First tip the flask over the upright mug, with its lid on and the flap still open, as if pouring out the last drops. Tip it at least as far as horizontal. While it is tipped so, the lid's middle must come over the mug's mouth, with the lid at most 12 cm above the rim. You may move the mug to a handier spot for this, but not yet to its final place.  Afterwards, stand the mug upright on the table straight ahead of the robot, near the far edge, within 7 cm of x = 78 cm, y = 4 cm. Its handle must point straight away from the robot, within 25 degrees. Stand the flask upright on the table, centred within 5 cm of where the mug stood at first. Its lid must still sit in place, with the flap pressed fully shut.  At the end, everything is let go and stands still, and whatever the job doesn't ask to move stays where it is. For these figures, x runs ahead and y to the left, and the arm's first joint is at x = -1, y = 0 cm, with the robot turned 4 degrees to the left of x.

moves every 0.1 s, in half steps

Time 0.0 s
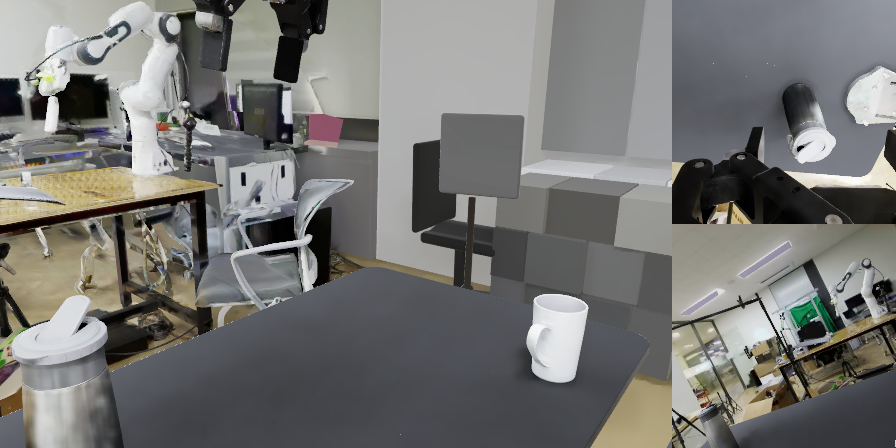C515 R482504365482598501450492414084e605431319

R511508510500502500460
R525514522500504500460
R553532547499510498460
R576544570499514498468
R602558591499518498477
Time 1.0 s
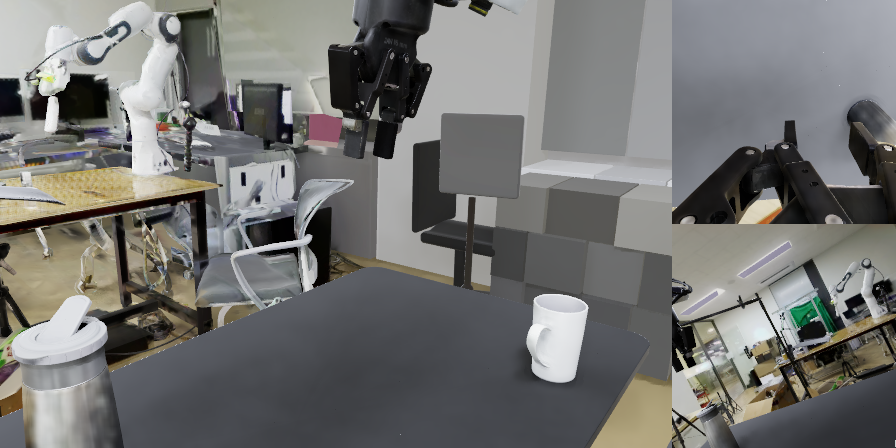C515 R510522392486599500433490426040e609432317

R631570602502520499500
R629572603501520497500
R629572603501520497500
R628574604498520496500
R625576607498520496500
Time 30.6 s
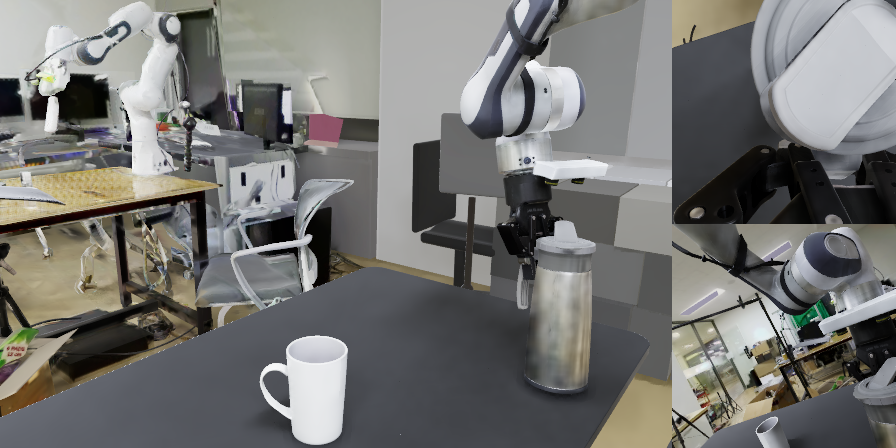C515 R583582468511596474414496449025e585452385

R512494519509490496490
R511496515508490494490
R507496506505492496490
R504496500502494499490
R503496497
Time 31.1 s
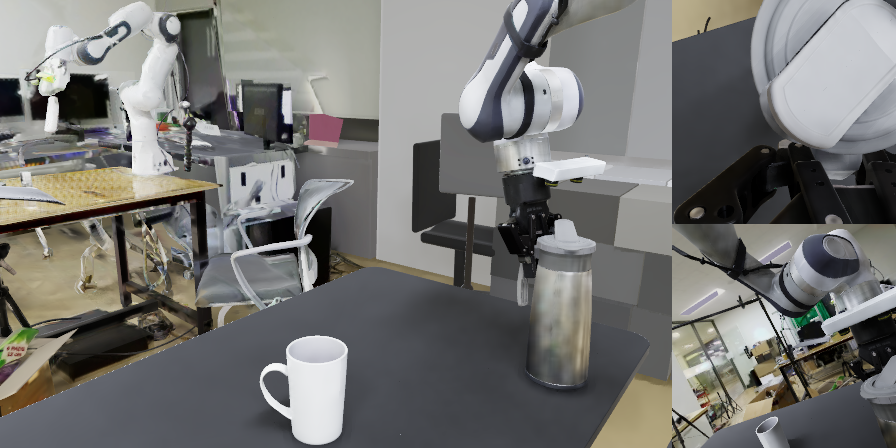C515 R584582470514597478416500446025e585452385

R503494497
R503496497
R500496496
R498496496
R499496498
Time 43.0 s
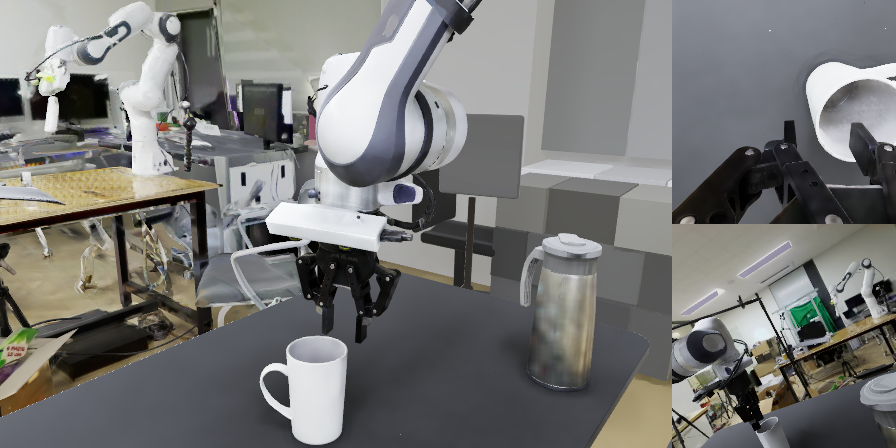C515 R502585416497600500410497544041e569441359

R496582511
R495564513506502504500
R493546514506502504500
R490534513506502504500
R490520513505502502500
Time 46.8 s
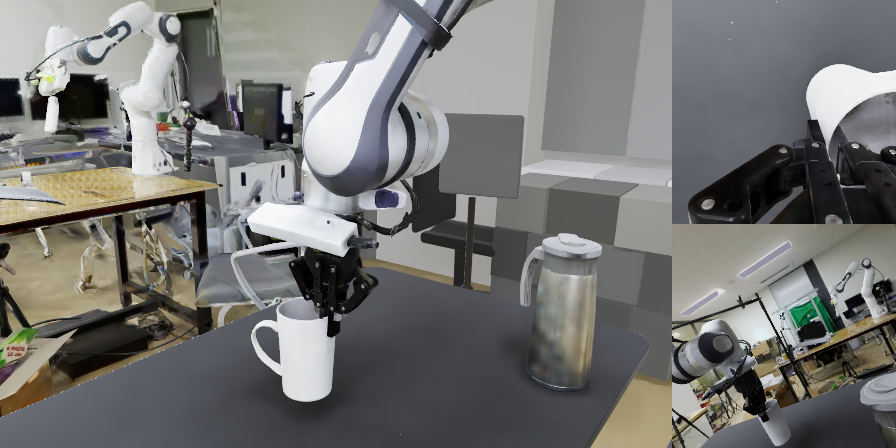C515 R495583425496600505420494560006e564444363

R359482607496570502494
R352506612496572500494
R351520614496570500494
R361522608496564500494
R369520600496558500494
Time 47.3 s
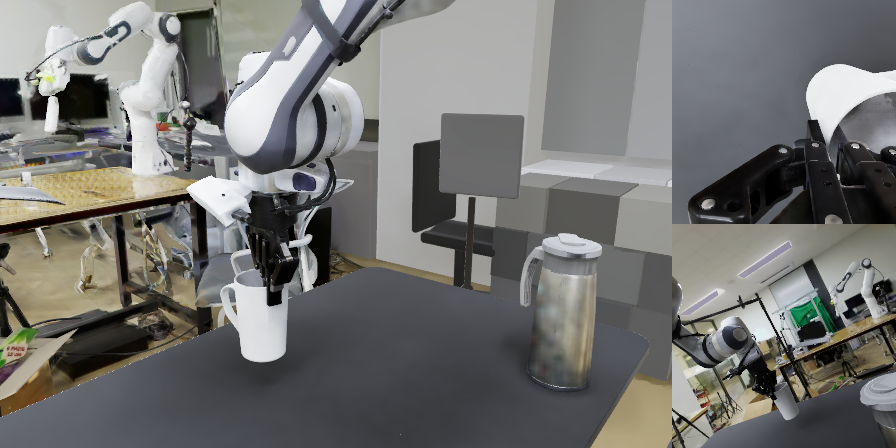C515 R473581443497600507454493588006e551456369

R390522583496548500494
R405524567496538500494
R425532548496528500494
R441540534496520500494
R457548521496512500494
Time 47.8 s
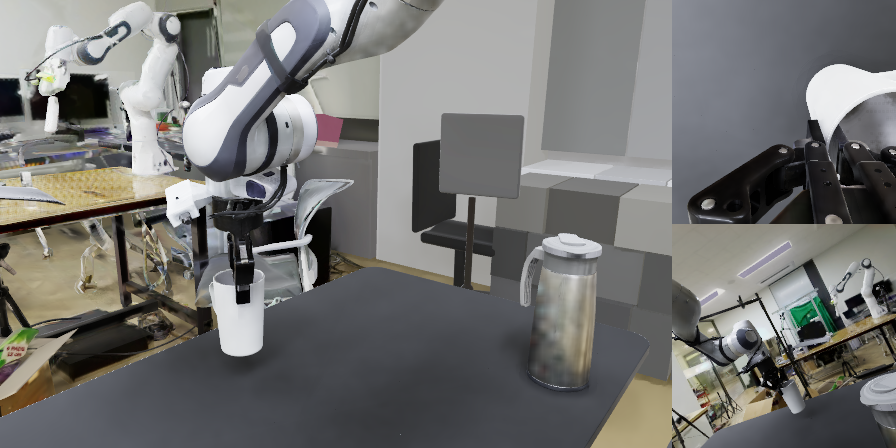C515 R462586454499600507473493596006e542470375

R467552510496506500494
R476548504
R478540501
R478530501
R477522503
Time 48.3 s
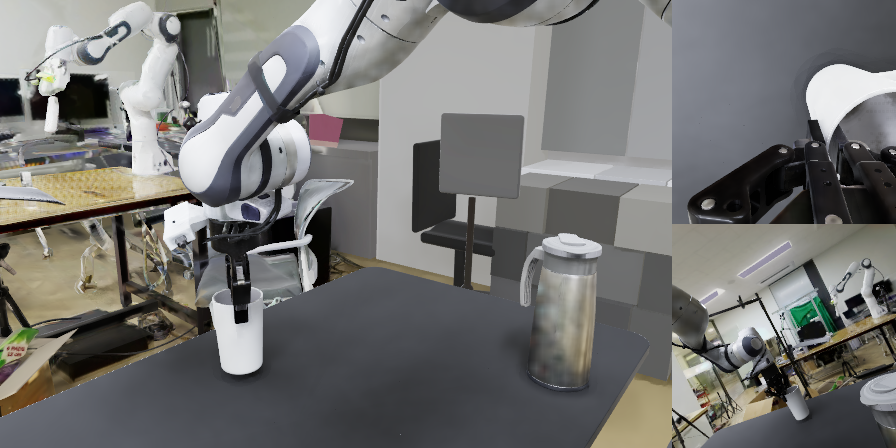C515 R461594454500600506475495597006e539476377

R477518503
R477516503
R479512502
R479508502
R477504503
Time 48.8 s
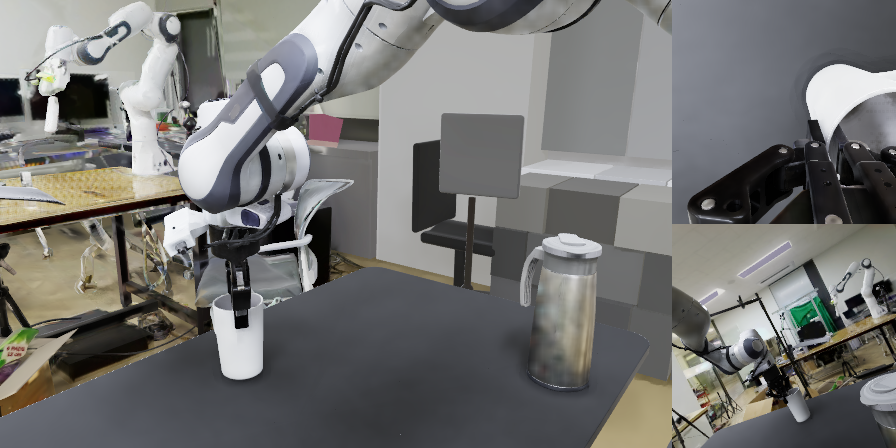C515 R461596454501600505475495597006e539478377

R477504503
R477504501
R481504502
R487504501
R494502502
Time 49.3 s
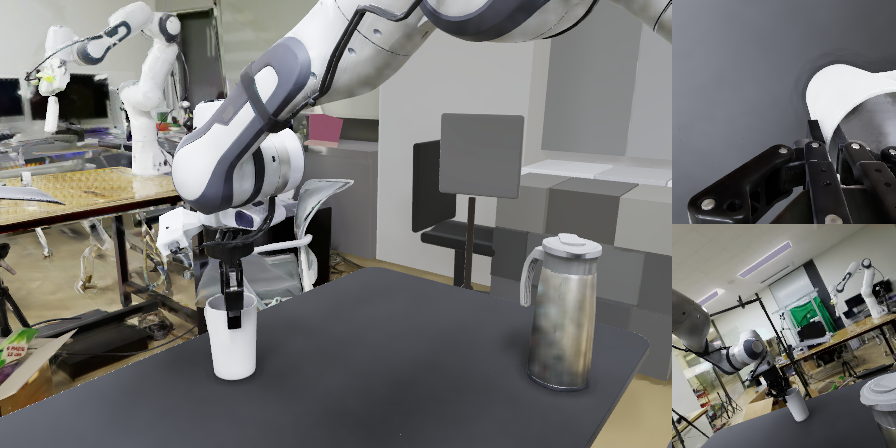C515 R458597454499600505476495597007e537480377

R501500502
R504500500
R506498498
R503498497
R503498497
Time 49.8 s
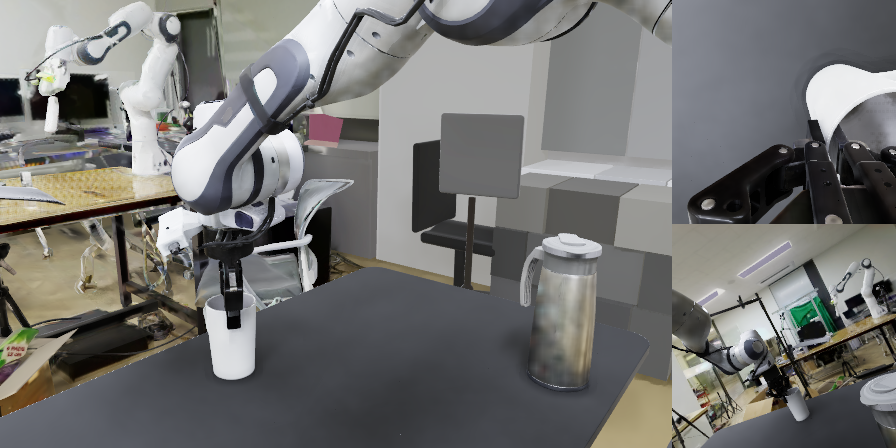C515 R458597455499600506476494597007e537480377

R503498497
R503498497
R503498497
R503498497
R503498497498500501534
R503498497498500501534
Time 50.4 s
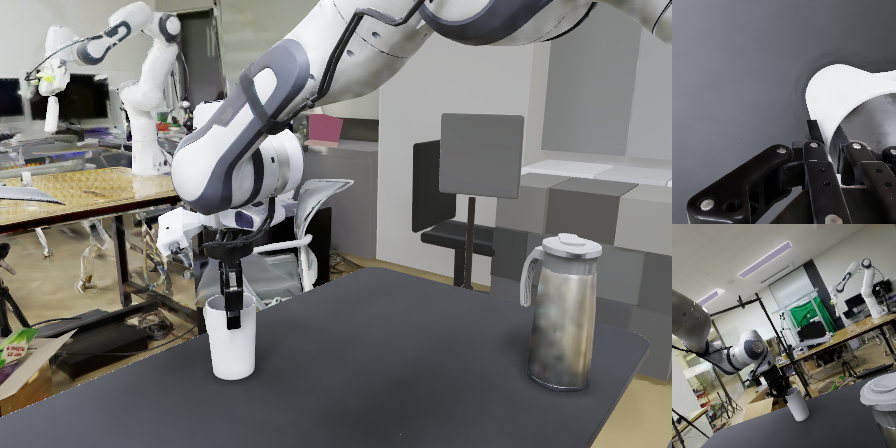C515 R458597455499600506475494597012e537480377

R503498497498500501533
R507500495497500499524
R508490494497500499515
R507478495497500499507
R505446496
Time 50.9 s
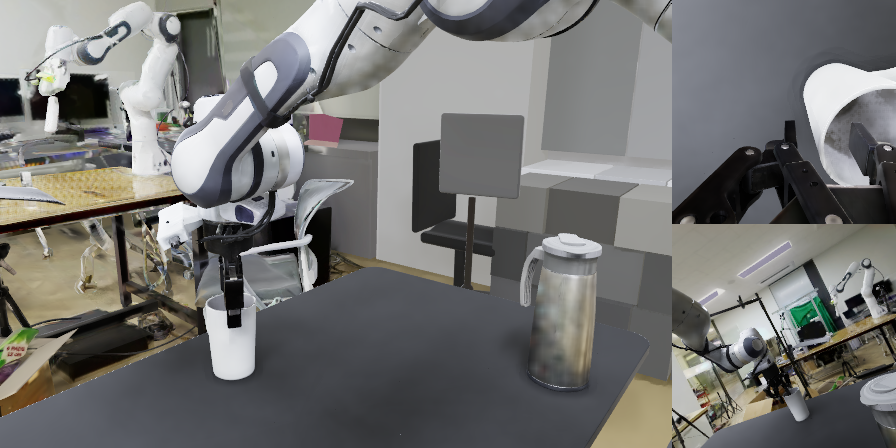C515 R458594455499600505475495597040e538478377

R504418494
R504400494500500500540
R506390493499500498540
R509404492499500498540
R512420493499500498533
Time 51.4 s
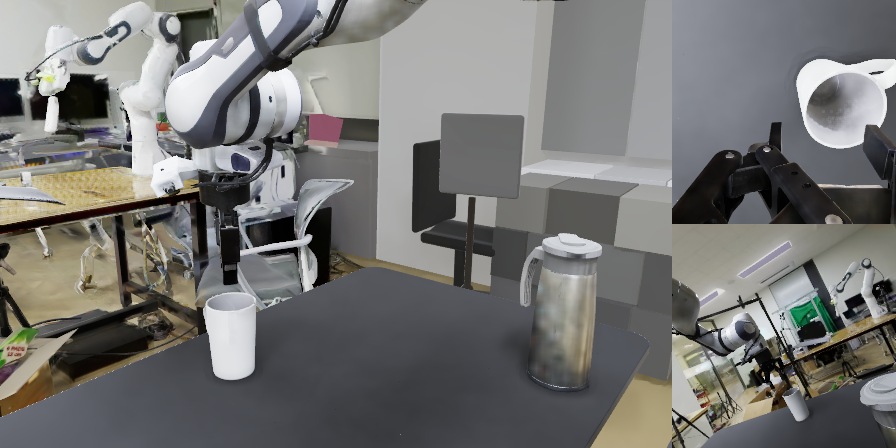C515 R457575455498600505475495597063e541471374

R510446493501500497525
R510468493501500497516
R509488496501502497508
R509502496
R509508496
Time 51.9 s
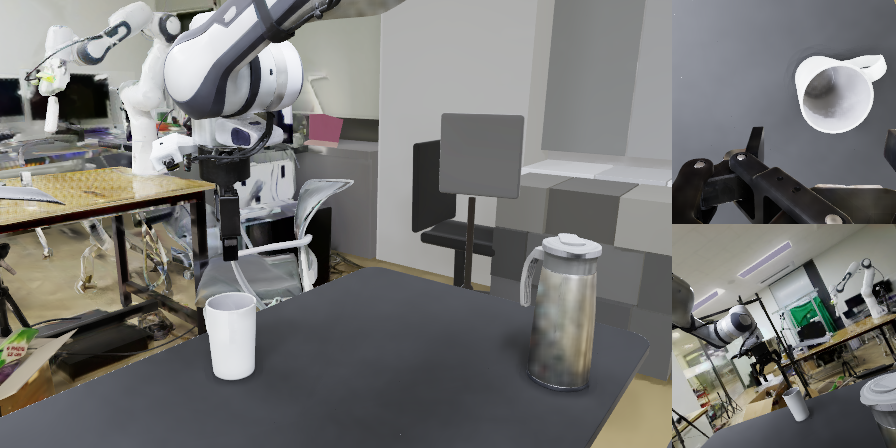C515 R457568455498600504475495597084e543467373

R507508497
R507508495
R506506498
R505506496
R501502497
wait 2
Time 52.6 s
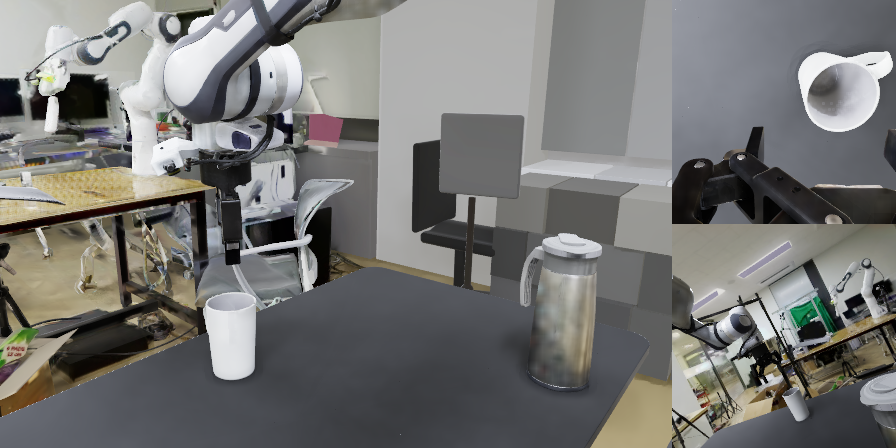C515 R458569454499600504475495597084e542467373

hold
hold
hold
hold
hold
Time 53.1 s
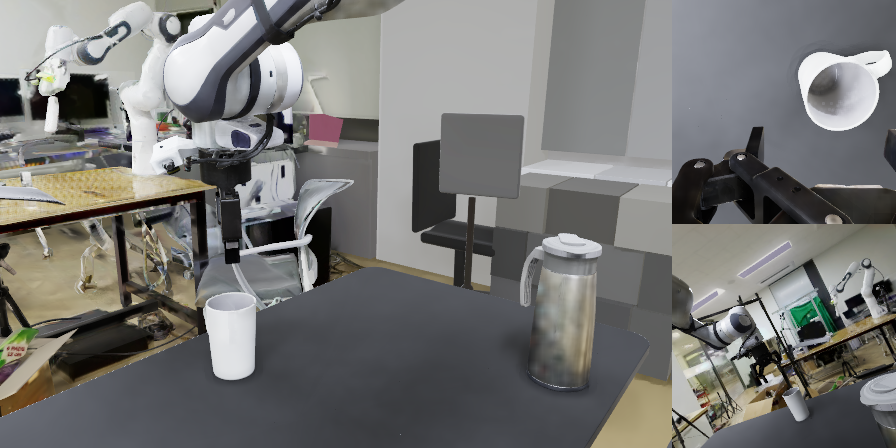C515 R458569454499600505476495597084e542467373

hold
hold
hold
hold
hold
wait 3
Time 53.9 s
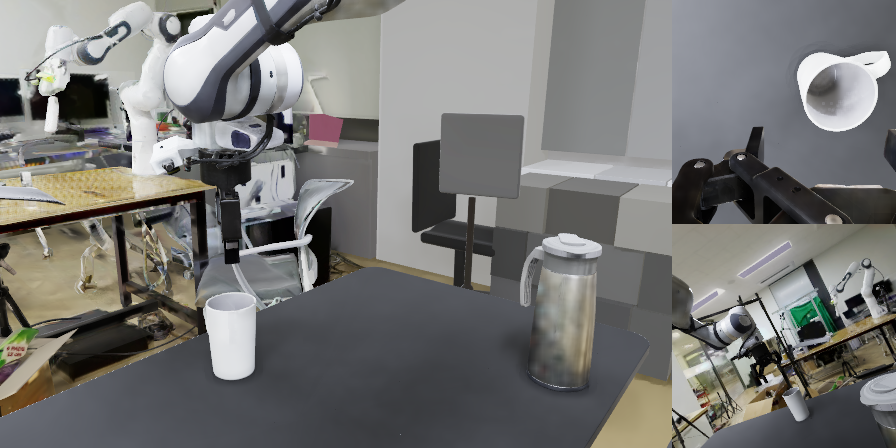C515 R458569454499600505476495597084e542467373

hold
hold
hold
hold
hold
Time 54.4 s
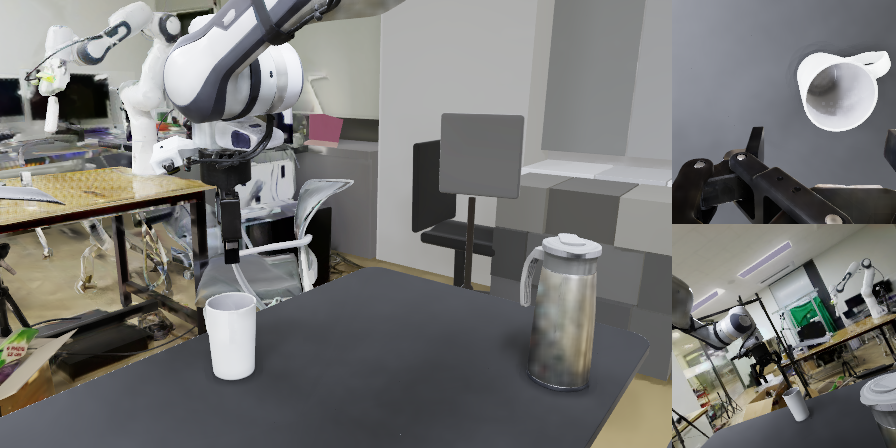C515 R458569454499600505476495597084e542467373

done
